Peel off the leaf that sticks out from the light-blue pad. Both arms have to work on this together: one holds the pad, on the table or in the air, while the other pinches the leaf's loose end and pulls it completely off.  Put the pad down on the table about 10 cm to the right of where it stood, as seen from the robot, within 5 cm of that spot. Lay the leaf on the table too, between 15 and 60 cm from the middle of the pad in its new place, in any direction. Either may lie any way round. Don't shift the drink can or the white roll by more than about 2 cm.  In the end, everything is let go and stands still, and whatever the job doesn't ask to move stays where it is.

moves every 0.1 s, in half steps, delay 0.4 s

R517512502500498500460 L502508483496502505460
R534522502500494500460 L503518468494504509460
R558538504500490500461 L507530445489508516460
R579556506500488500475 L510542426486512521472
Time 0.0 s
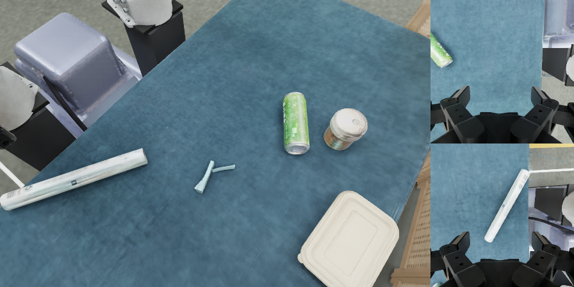C564 R430577298498600503424497564085e343490373 L513577390499600498424500565085e425491470

R580562508503488500490 L514546425485512524488
R586568508504490502500 L516550418486512525500
R589568509504490502500 L518550414486512528500
R595566507504490502500 L519550411485514526500
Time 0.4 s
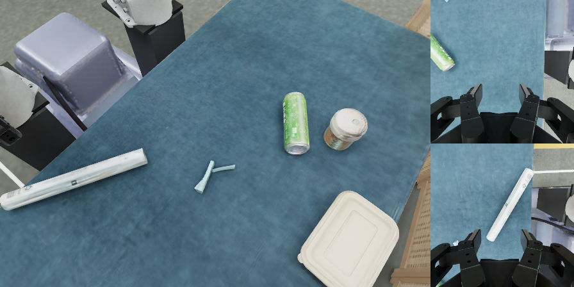C564 R434578298499600501422499562050e344490372 L513578387497600495425501566048e427490468

R599564506506490501500 L519552408483514528500
R600566508506490501500 L521552407483514528500
R601566505506490501500 L521552407485514526500
R600568508504490502500 L522554409485514526500
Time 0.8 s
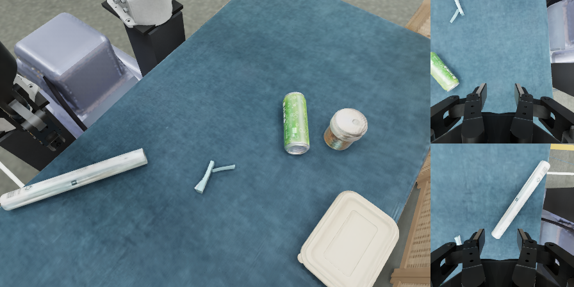C564 R443585299499600500418499557045e350486366 L513583378488599489428499570040e437486463

R600568508504490502500 L522554406483514525500
R600568508504490502500 L524554408483514525500
R600570508503490500500 L522554409483514525500
R601570505503492500500 L520554410483514525500
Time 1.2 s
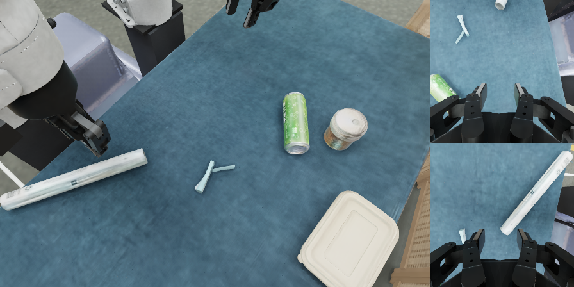C564 R456594299499600500414500551045e363484357 L515590364473594480434497575040e451483451

R599570506503490500500 L519552411485514526500
R598570504501490502500 L519552411485514526500
R600570503501490502500 L519552408485516526500
R598572502498488501500 L520552410483516525500
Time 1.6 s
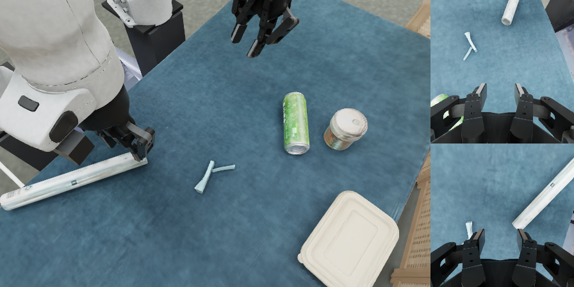C564 R469602301500600500411500545045e376483349 L517597352462589474439497579040e462484438

R596574498498488501500 L520552410482516526500
R596576498497488502500 L520552410482514526500
R592574499497488502500 L520550413482514526500
R570558497498492501500 L517538435487510520500
